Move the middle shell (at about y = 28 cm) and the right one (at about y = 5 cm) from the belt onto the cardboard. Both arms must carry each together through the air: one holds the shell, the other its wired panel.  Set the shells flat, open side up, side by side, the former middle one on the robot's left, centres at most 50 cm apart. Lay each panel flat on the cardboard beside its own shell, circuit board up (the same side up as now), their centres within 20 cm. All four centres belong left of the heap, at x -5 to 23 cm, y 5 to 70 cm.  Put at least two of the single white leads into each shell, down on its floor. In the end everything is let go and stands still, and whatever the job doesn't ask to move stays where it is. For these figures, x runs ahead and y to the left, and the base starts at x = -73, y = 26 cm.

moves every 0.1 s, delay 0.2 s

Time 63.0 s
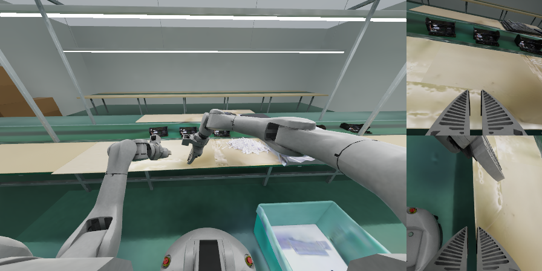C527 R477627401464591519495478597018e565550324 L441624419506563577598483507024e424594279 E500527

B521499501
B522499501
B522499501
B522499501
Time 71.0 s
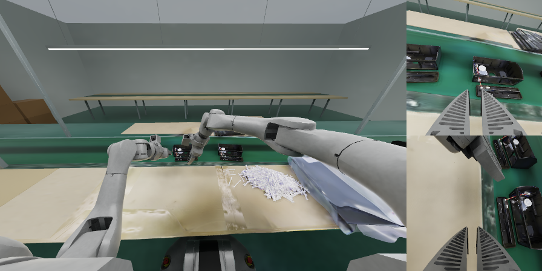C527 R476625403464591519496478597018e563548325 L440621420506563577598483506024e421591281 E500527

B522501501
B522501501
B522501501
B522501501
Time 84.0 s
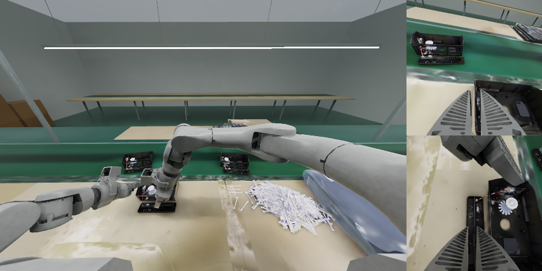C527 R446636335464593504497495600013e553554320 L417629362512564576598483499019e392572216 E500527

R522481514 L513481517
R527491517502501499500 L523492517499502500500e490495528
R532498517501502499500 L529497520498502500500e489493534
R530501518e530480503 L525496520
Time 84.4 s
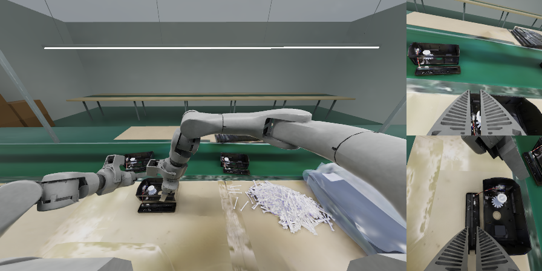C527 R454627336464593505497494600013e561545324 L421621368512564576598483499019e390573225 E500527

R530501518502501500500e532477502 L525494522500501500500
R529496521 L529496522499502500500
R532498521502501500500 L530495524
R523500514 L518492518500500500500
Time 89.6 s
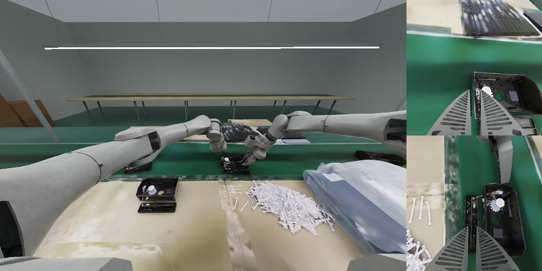C527 R565628396467591523509479597013e621537297 L533627423522581555598483486019e450537325 E500527

R503503499
R503503499
R502502500
hold
hold
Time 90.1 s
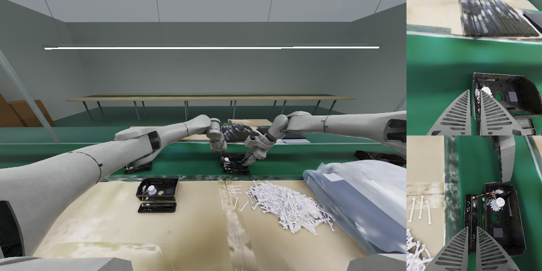C527 R565629396467592523509479597013e621537297 L533626423522581555598483486019e450537325 E500527

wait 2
R500501499500501500505 L500501500500501500505
R500502498500501500505 L500501499500501500505
R498504497500501500500 L499503500
R497505497500502500500 L500504499500502501500
R493515500 L501511502
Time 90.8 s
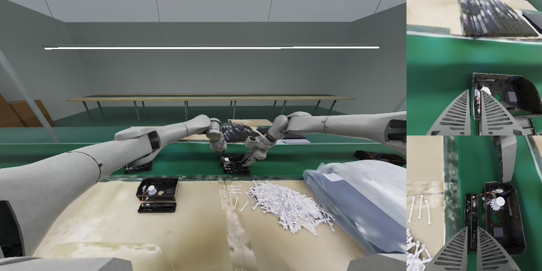C527 R566629396468592524510478597017e621538296 L534626423523581554597482486022e450537325 E500527

R490523502 L502515504
R491519501 L502512502
R491516501 L502511501
R491515502 L502512502
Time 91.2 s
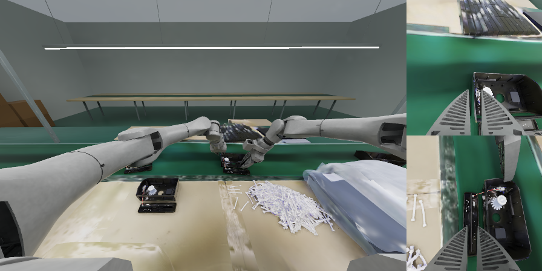C527 R564635397469592525512478597017e620539297 L534629424523581554597483485022e452537325 E500527

R490515502 L502512502
R491512501 L502510502
R492509501 L501508501
R492507501 L501507501
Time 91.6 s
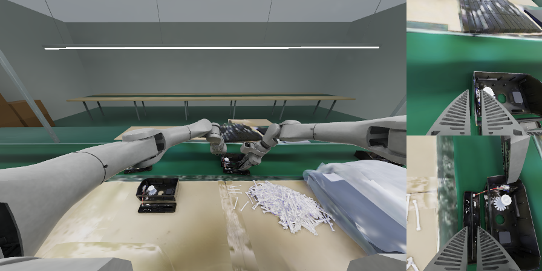C527 R562641398469592525512478597017e618542299 L535633425523581554597483484022e455538325 E500527

R493505501 L501506501
R493504501 L501505501
R494503501 L501505500
R494503501 L501505500
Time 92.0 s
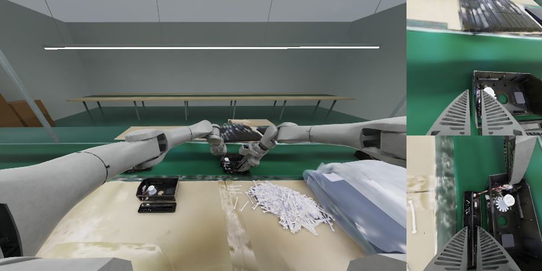C527 R561644399469592524512478597017e616543301 L535635426523581554597483484022e457538325 E500527

R495503500 L500505500
R495503500 L500505500
R495501499 L500504500
R495500499 L500503500
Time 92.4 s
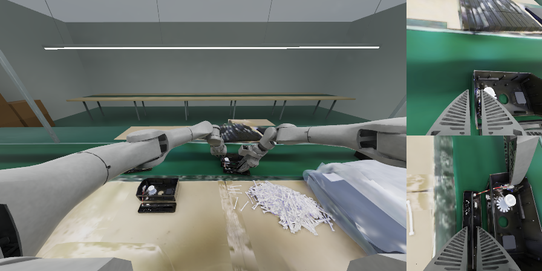C527 R561645399469592524512478597017e616544301 L535636426523581554597483484022e458538324 E500527

R496500499 L500503500
R496500499 L500502500
R496499499 L500502500
R496499499
R496500499
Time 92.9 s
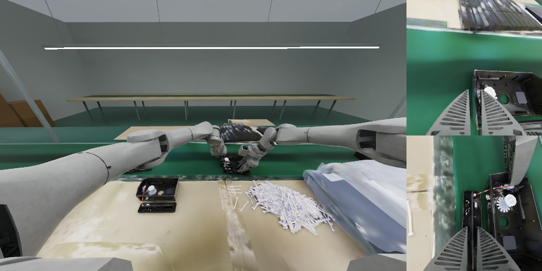C527 R560645399469592524512478597017e615544301 L535637426523581554597483484022e458538324 E500527

R496500499
hold
hold
hold
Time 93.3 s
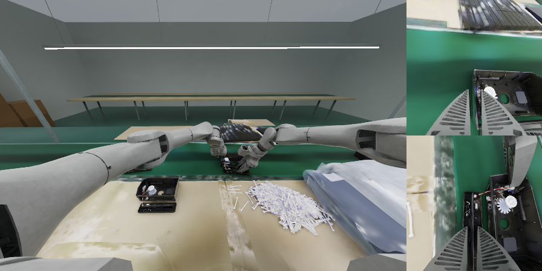C527 R560645399468592524512478597017e615544301 L535637426523581554597483484022e458538324 E500527

hold
R500500500500501500484 L500500500500500500478
R500500500500501500484 L500500500500500500478
L500500500500500500493
R503500501 L500500500500500500495
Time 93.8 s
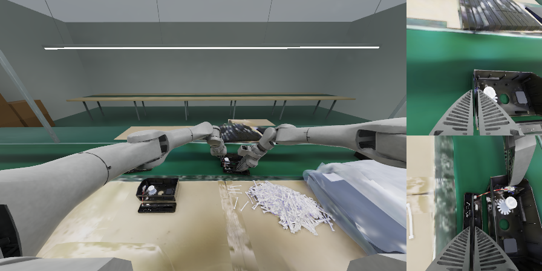C527 R559645399468592524512478597005e615544301 L535637426523581554597483484007e458538324 E500527

R503500501 L500500500500500500495
R502500501 L500500500500500500495
hold
hold
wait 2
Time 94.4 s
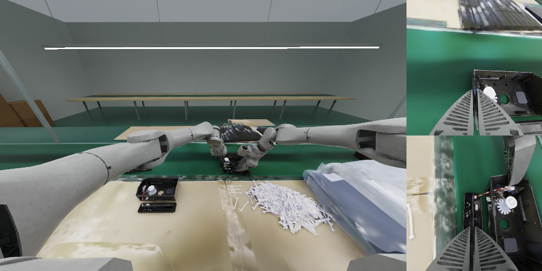C527 R559645399468592524512479597005e616544301 L535637426523581554597483484006e458538324 E500527

R501488500 L500489500
R501476500 L500477500
R497467499 L500466498
R495463498 L497464496
R492471494500499501496 L493473493
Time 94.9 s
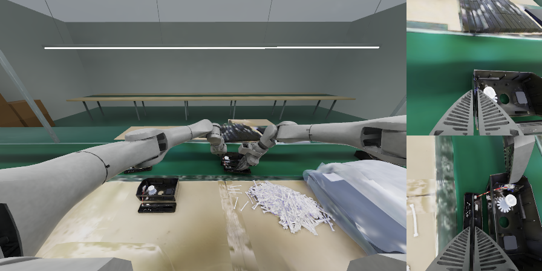C527 R560640398469592524512479597005e617542301 L535632426522581554597483485006e456537325 E500527

R490481491 L491482490
R483491482498498501496 L484491481500499499495
R478495476498498500496 L478498474
R480497478498498500496 L478502477499498499495
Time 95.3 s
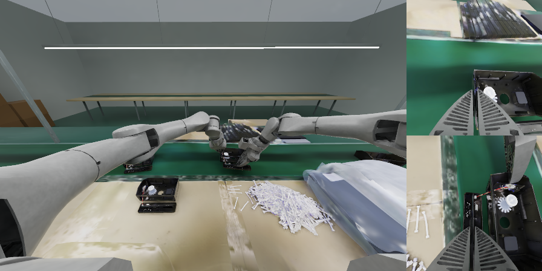C527 R557631395468592523512479597005e619538299 L532622422522581555597484484006e447536325 E500527

R480499477 L477503477
R479501476499498500496e503504496 L477501474500498500495e467499492
R477501472498497500496e502505497 L475503471e465495491
R485504480 L482497485500498499495
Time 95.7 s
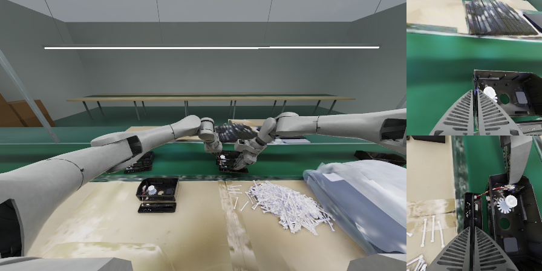C527 R548630386467592521510481598005e620537298 L524623412522581555598483486006e433540322 E500527

R484503480498498500496 L481496486
R479502476 L478499477500498500495
R476501472498498501496 L474500473e473475491
R484501481 L482492488502498499495
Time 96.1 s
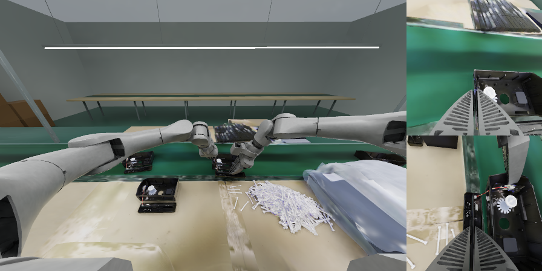C527 R541631378467593518508483598005e620538297 L516624403521581554598483488006e422538319 E500527

R484501482498498500496 L483490489502497499495
R479502477 L480497479e480485490
R474501472498497501496 L476496475500498499495
R482501479498498501496 L483494486
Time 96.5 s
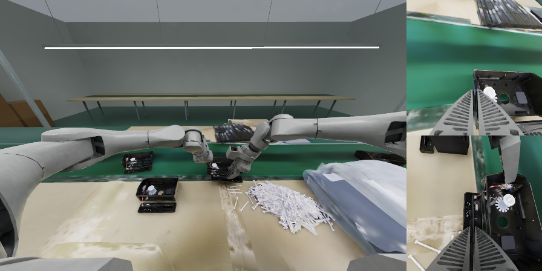C527 R535631370466593516506486599005e620538297 L508625394519581555598484491006e414532316 E500527

R482501480498498500496 L482498484e485486490
R478502476 L478500477500498500495e483484488
R474502471498497500496e494508506 L477492477502497499495
R483502479498497500496 L484493487
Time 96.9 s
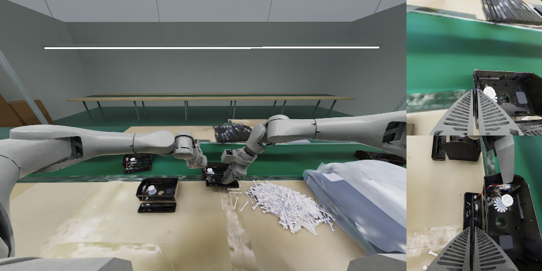C527 R527632361466593513504488599005e619539299 L500626384518582555598483492006e406529311 E500527

R483505477498498500496 L482498484
R478503474498498501496 L478499479500498500495e484489484
R475502470497497501496 L474501473e482488481
R483502480 L485492488
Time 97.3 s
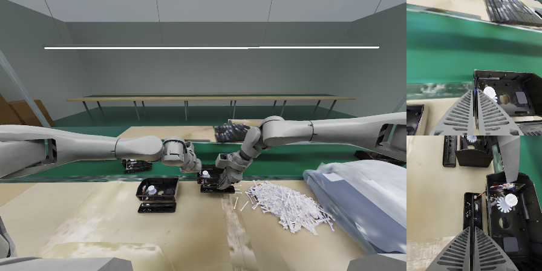C527 R520632353465593510502490599005e617541301 L492626375517581556598483494006e399526305 E500527

R483503480499498500496 L485494488502498499495
R479503477499498500496 L481498482
R479503475498497500496 L479502478
R487503485 L487501488e493494490
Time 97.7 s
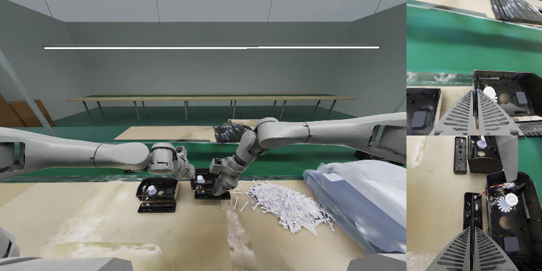C527 R513633344465593508500492600005e614542303 L485625368516581557598482496006e393524299 E500527

R490506489 L492506491500499500495e498494497
R491509490 L495500499
R492508490 L497501498
R495508493 L498505498
